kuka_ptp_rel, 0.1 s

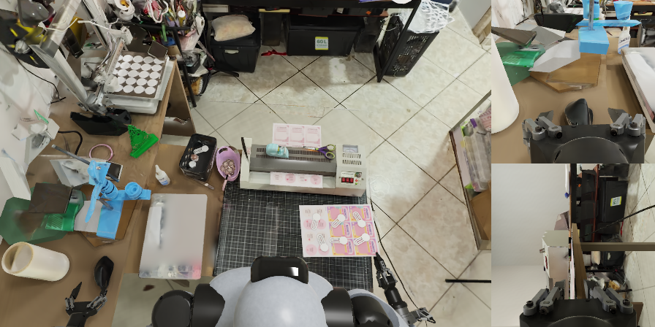R joints -113 34 14 79 132 -5 -76, 231 -427 3, 97 25 -1, -1 -1 -100, 29. L joints 150 -69 -83 -102 -57 -14 37, 100 589 102, 86 6 -51, 8 -100 0, 85. Camera -16 42 1273, 45 3 -89, 2 -100 -2

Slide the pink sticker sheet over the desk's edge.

R: PTP_REL {A1 -0.39, A2 0.28, A3 0.97, A4 0.06, A5 -0.56, A6 -0.26, A7 0.48}
R: GRIP(26.0)
L: GRIP(86.1)
